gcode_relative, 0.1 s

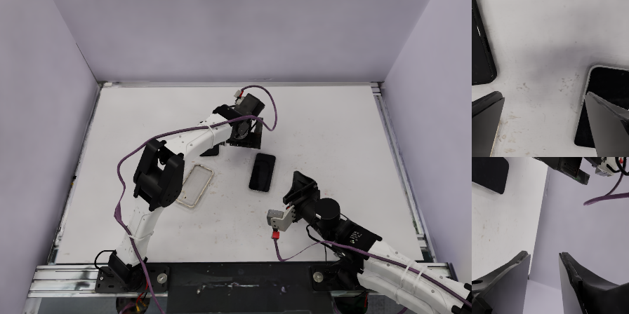R 237 -162 164, 81 50 -31, 26 17 95, 30. L 421 -4 82, 50 -4 -86, -12 -99 -3, 85. Camera -165 3 966, 52 1 -86, -1 -100 -1

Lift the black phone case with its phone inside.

T2 G91 G1 X8.4 Y10.1 Z1.1 A-0.3 B-0.1 C0.6 S86.0
